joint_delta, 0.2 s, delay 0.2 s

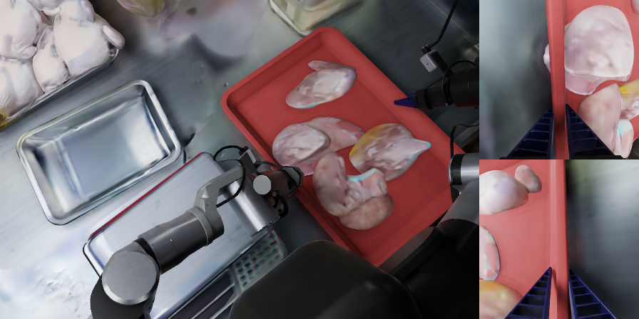R joints -13 -63 -35 -30 -84 84 -150, 294 -624 30, 59 28 -76, 1 -94 -34, 23. L joints -95 11 -91 -79 80 38 -6, 289 -250 35, 7 -53 -84, 1 -84 54, 18. Camera 141 23 1026, 26 -20 -94, -61 -79 0

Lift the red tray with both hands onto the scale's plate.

R539494474425487514545477 L474517518475509518487482
